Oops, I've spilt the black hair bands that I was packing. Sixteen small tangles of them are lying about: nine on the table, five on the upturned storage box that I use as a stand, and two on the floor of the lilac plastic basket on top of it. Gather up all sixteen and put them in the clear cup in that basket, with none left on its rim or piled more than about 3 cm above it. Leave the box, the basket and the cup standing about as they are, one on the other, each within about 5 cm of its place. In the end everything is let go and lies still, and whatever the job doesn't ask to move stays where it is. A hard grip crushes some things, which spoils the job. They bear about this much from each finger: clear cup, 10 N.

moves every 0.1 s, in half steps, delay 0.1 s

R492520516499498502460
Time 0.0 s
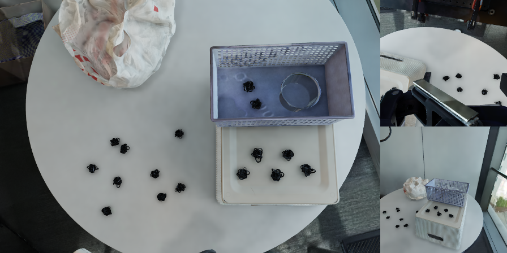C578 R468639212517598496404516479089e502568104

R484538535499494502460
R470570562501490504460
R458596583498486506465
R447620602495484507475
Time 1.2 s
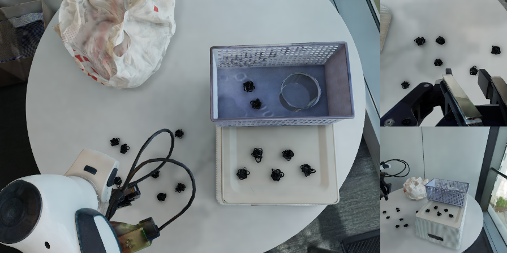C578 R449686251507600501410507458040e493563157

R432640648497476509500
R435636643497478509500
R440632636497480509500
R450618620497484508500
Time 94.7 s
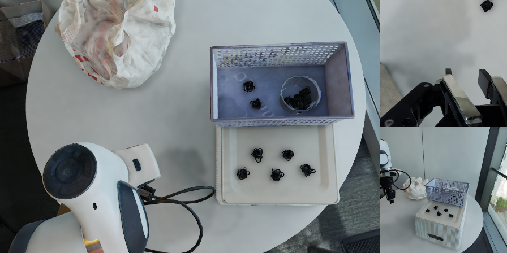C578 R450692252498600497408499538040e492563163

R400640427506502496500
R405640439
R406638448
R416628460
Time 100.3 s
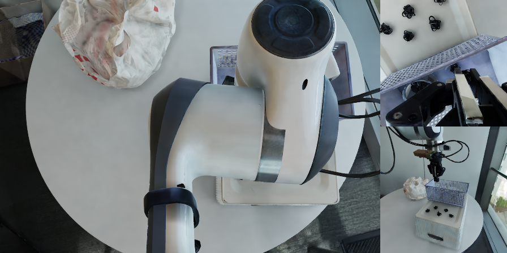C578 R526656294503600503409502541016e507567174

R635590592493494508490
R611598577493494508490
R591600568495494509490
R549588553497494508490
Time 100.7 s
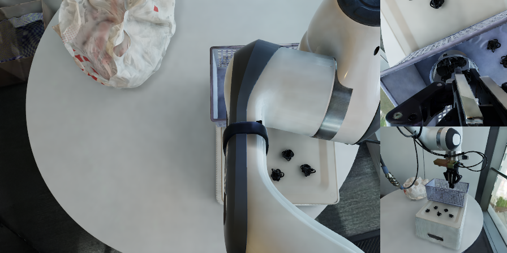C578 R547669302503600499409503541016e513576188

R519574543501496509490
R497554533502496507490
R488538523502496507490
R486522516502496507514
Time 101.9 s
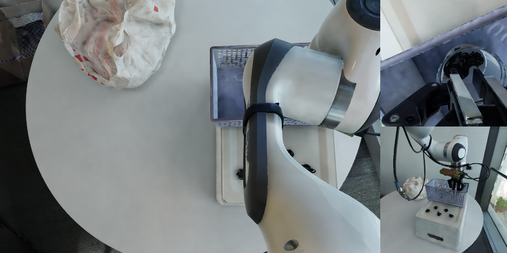C578 R549680305501600499408501540026e516582194

R497506508
R501502504
R501498503
R501496503
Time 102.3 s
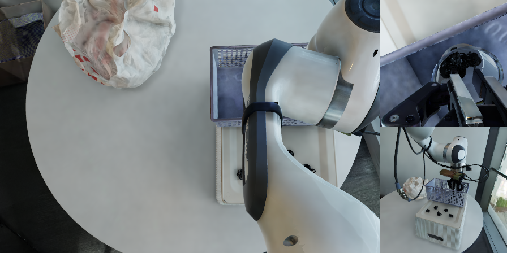C578 R548681306500600500408500539026e516582195

R501496503
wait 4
R499482496
R499464491
R496424482
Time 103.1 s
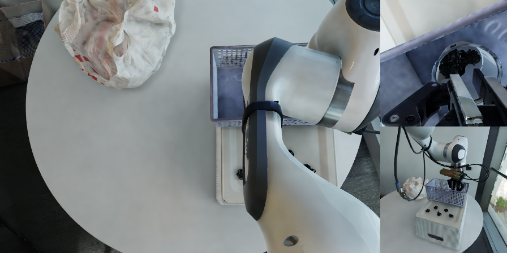C578 R548680307500600501408500539026e515581194

R492388468
R488364443497496501500
R485354423
R484378395497494501514
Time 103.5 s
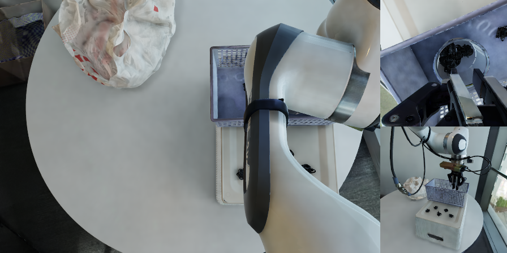C578 R547664305500600501407500538026e514577189

R485408372497494501514
R486464351496492501511
R485506338496492501500
R484556346496492499500
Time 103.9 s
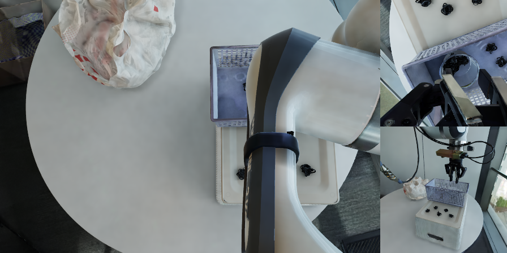C578 R546653291499600500406499534040e512569178

R484590359499492497500
R485628391501494496500
R489652416501494496500
R493658447501494496500
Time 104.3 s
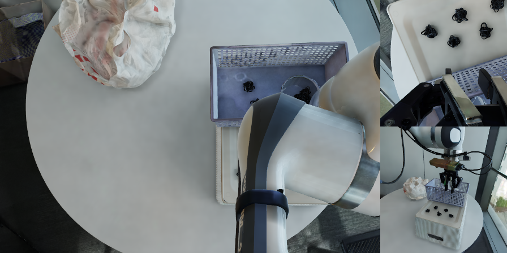C578 R544669278498600500405499532040e510566170

R496654469499494496500
R500620483
R500590489
R500556487
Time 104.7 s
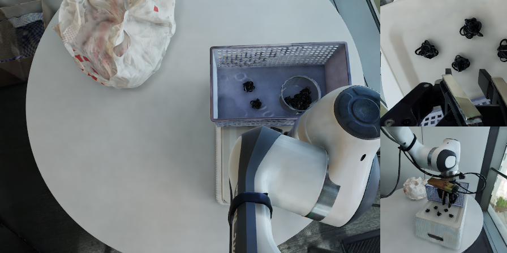C578 R543689275499600499405499530040e511567174

R497532484
R496514482
R496506482
R496502482
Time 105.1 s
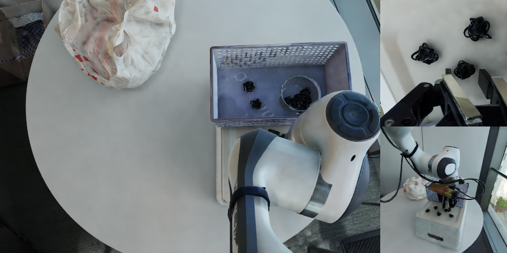C578 R543693275499600499405499530040e512569177

R495502483
R496502482
R495500483
R497496484
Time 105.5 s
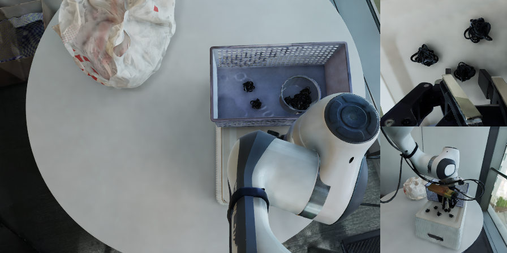C578 R543694275499600499405499530040e512568176

R498494489
R500492494
R501494498
hold
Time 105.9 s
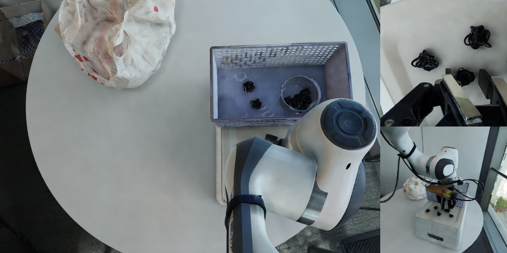C578 R543693273500600500404500529040e512568175

hold
R502504501
R502504501
R501504503
R501504503
R501504503
R501504503
R501504503
R501504503500502500460
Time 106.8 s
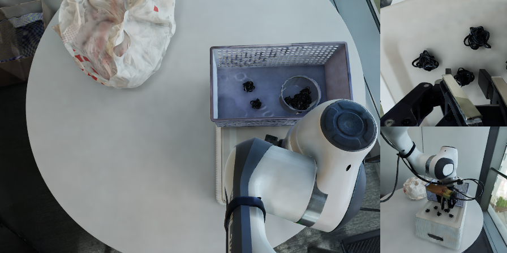C578 R543693273500600500404500529040e511567174

R503504503500502500460
R503504503500500500463
R503502503500500500473
R501502504500500500483
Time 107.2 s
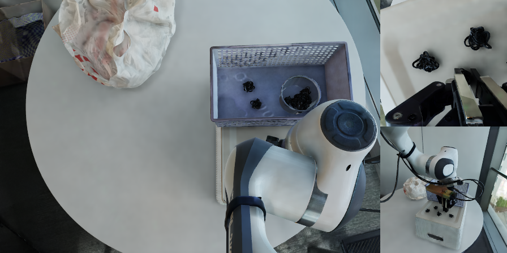C578 R543693273500600499404500530015e511568175

R501500504502500501485
R501500504502500501485
R501500504500500500485
hold
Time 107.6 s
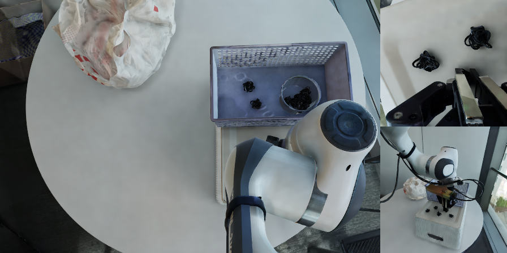C578 R543693273500600500404500530015e511568175

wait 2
R499484502
R499468502
R500428500
R501390492
R503352492
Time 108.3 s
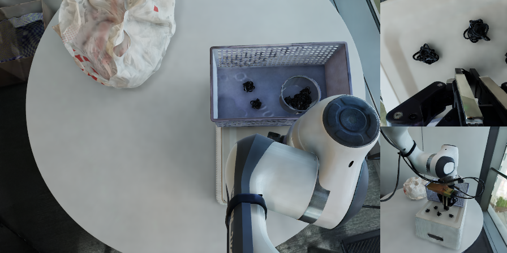C578 R543688275500600500404500530015e511567173

R503326492
R502328507
R503340522
R504380548
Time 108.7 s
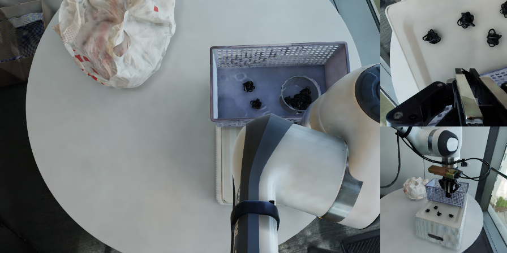C578 R544664278500600501405500530015e510565169

R507414572
R509466594
R512506612495500502490
R515556615493500502490
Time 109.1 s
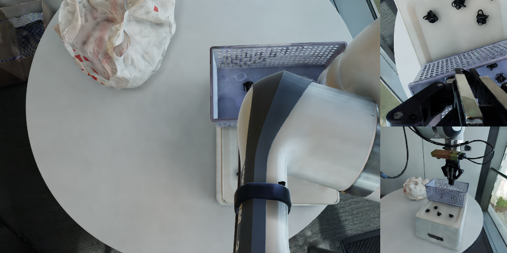C578 R545653290501600503404500529015e511568174

R514588611493500502490
R513610589494500504490
R511620572
R509598548
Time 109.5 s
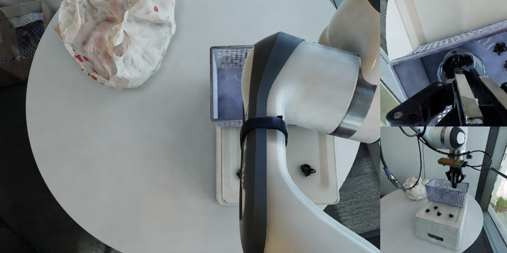C578 R548669302501600499404502529015e514576188

R503572529
R499540516
R497516508
R495500502503502503514
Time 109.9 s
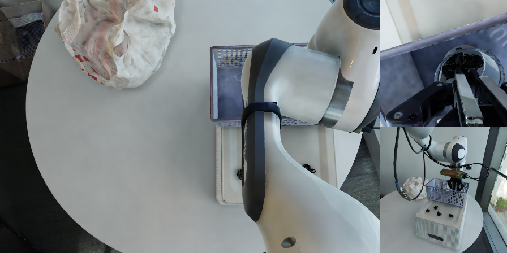C578 R549681305502600498404502529015e515582195

R494496498503502503511
R494494498503502503511
R494494498
R493494495
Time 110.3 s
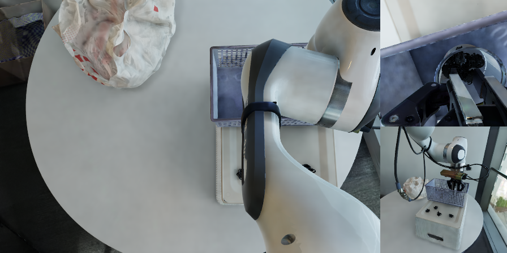C578 R549682306502600499404502529026e515582195

R493494495
R493494495
R494494494
R494494494
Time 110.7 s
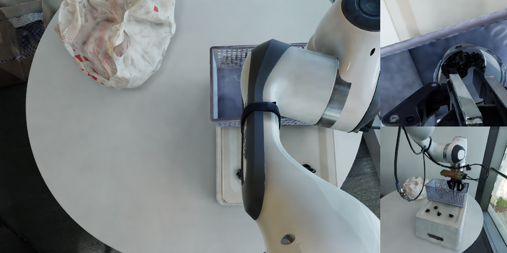C578 R548682306502600499404502529026e515582195

R496492492
R498492493
R500494494
R501498496
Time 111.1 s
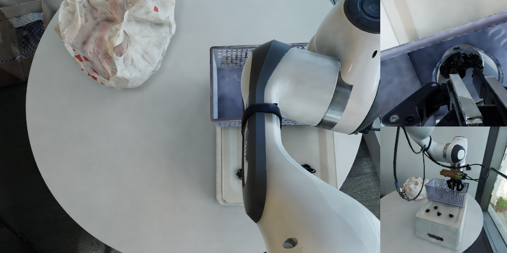C578 R548681305500600500405500530026e516581194

R500500500
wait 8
R501484498
R499466496
R492426487500496500500
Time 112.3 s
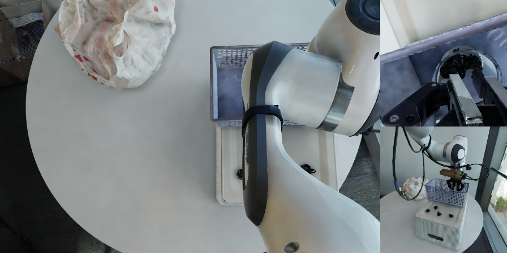C578 R548680305500600500405500530026e515580193

R483388477
R470364453497492501500
R459356435497490501500
R451382409496488501514
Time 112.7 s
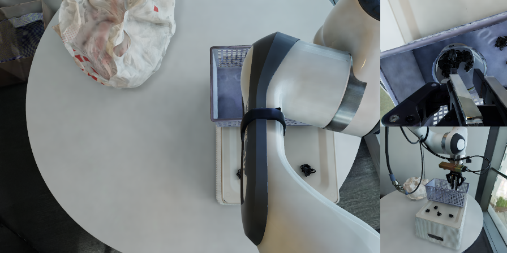C578 R545664303500600502404499528026e514575187

R447414386496486501514
R442468368494484500511
R440506356494484498500
R439554364494484498500
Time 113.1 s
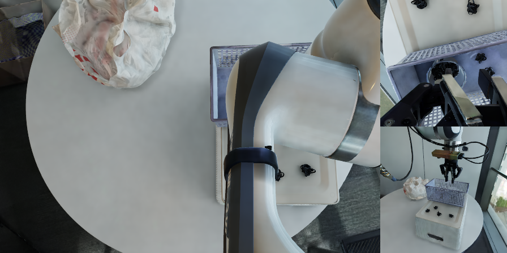C578 R538654289498600501402498521040e510568174

R440588380499484497500
R447624409499484496500
R452648437499486496500
R462652463499488496500
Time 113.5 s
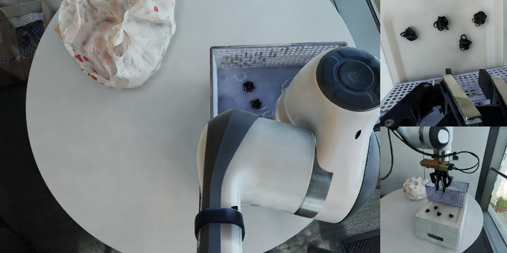C578 R529670276498600500401498515040e507564167

R472646484499490496500
R484614497499492496500
R495586502499494496500
R501554503499494496500
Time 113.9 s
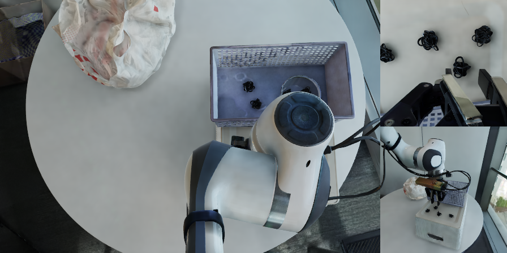C578 R525689274498600500401498512040e507565170

R503532499
R503516497
R503508497
R504504499
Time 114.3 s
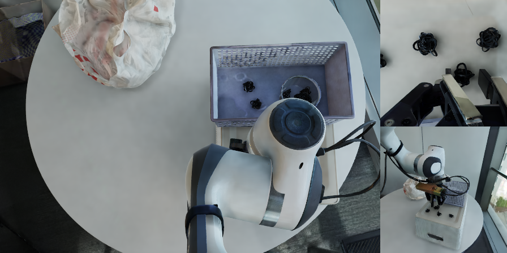C578 R525693274498600500401498511040e508566172

R504502499
R504502499
hold
hold
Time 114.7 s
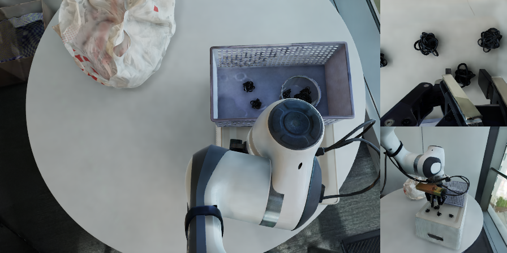C578 R525693273499600500400499510040e508566173

hold
hold
hold
hold
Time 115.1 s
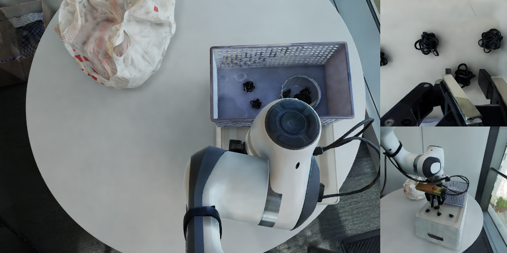C578 R525693273500600500400500509040e508566173

hold
hold
hold
R497502501500502500460
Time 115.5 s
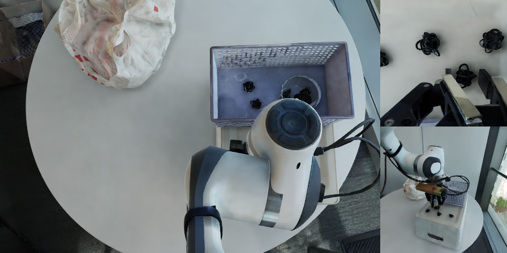C578 R526693273500600500400500509040e508566173

R499502502500502500460
R499502502500502500463
R499500502500502500473
R500500500500502500483
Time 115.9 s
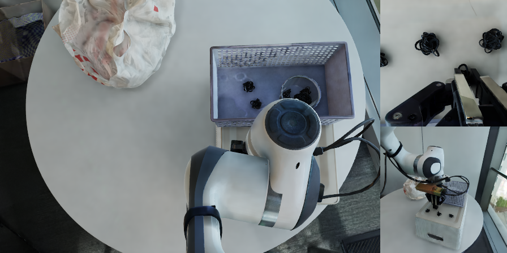C578 R526693273500600500400500510016e508566173

R500500500500500500484
R500500500500500500484
R500484500500500500484
R500468500
R508426501
R516388497
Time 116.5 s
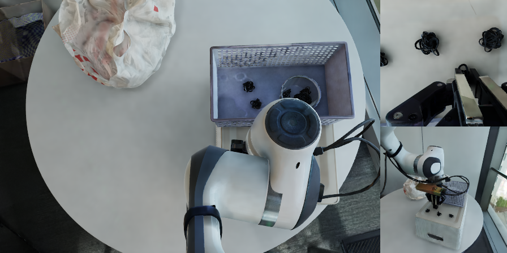C578 R526692274500600501401500510016e507566171

R529350497
R539328499
R547330512
R552342527
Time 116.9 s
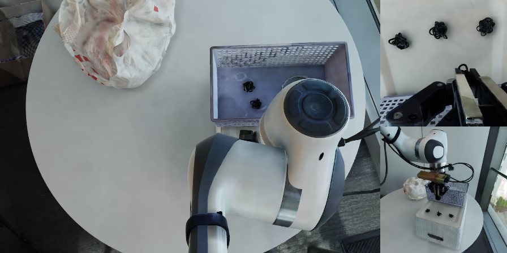C578 R530671277501600502401501512016e507564166

R556380553495494502490
R558412575495494502490
R557462598494494504490
R557504617492494504490
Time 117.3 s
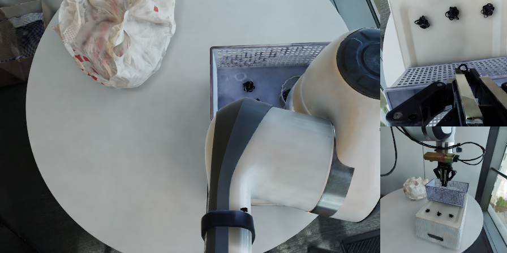C578 R538653285502600503401502512016e508565169

R554554618492494504490
R551586615492494506490
R544610592494494506490
R540620573496494505490
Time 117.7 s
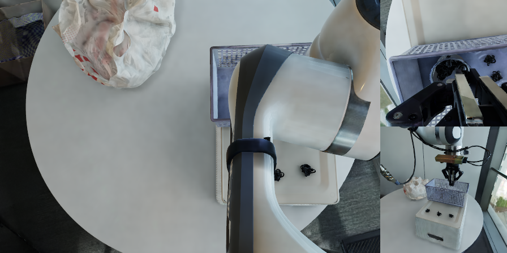C578 R545664299502600500401502512016e512573183

R527598550498496506490
R516574533500496506490
R508540520502496505490
R502518513504496506490
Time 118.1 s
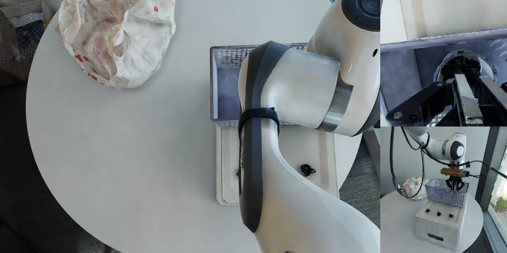C578 R548680304502600498401503512016e515580193

R500504506504496506514
R497498501502496507510
R496496499502496507510
R496496499502496507500
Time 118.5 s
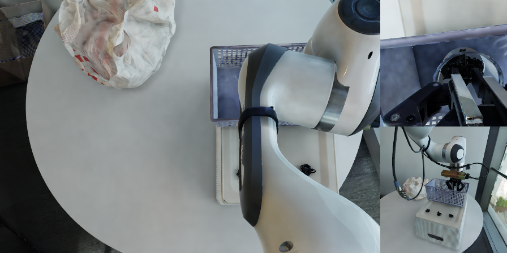C578 R548681305503600499401503512025e515581194

R496496499502496507500
R496496499502496507500
R496496499502496507500
R496496499502496507500
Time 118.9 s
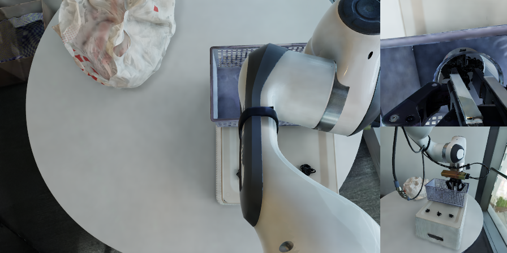C578 R548681305502600499401502511025e515581194

R496496499501498504500
R496496499
R494496500
R494496500
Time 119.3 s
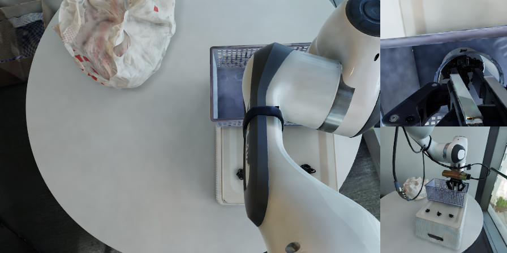C578 R548681305500600500401500510025e516581194

R496496499
R499496497
R501496498
R501496498
R500480494
R499462491
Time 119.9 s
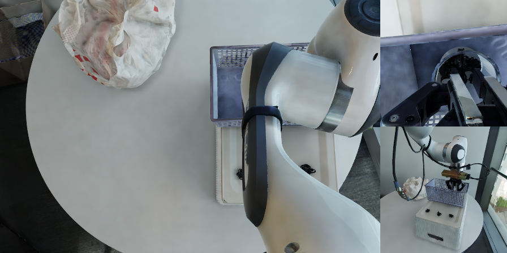C578 R548681305500600500400500510025e516580193

R500426481
R502396475
R508378460
R510374446
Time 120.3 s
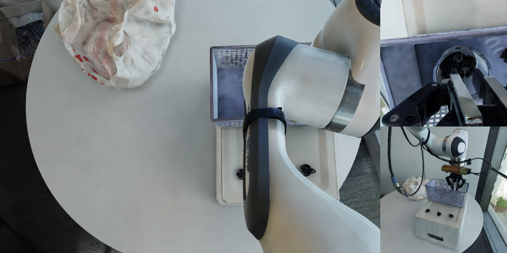C578 R548668303500600500401500510025e515577189

R514400424498500499514
R516430406498498499514
R516480383498498499511
R515518367
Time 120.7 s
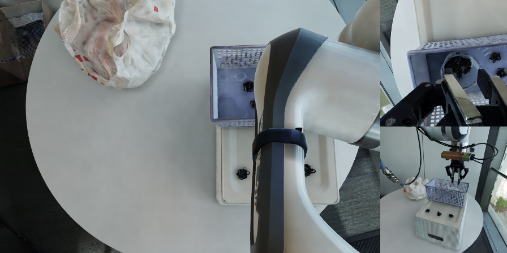C578 R550654293500600501401500510040e513570179

R513566365
R513598373
R511632389
R510650406
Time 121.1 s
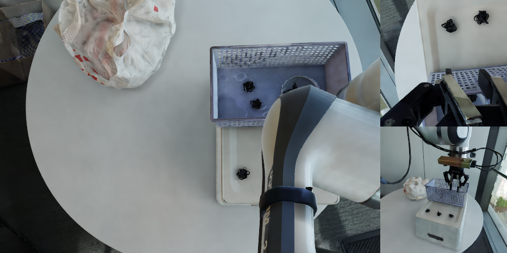C578 R552664276499600499401499510040e512565169

R509650427
R507644443
R507612467
R507586486
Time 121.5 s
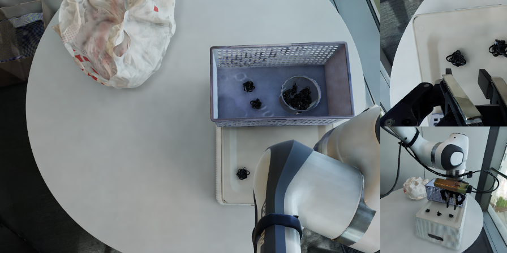C578 R552685265499600499401499510040e512565168

R506558496
R506540500
R506524500
R506516502
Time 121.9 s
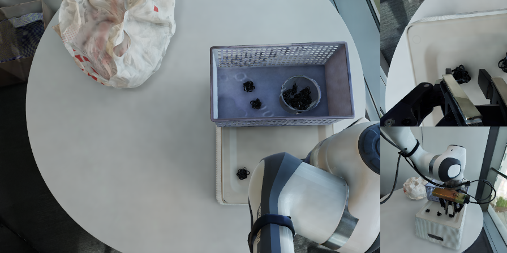C578 R552692264499600499401500510040e513566170

R508512503
R507512505
R507512505
R506512502
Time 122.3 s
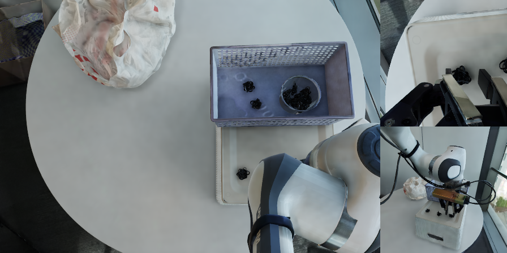C578 R552692264500600500400500510040e513566170

R504510501
R501506503
hold
R499500504
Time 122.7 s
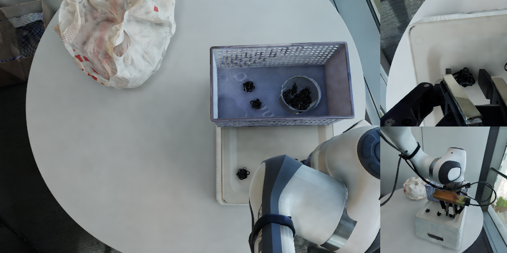C578 R553693264500600500400500510040e513566170

R497498503
R497498503
hold
hold
hold
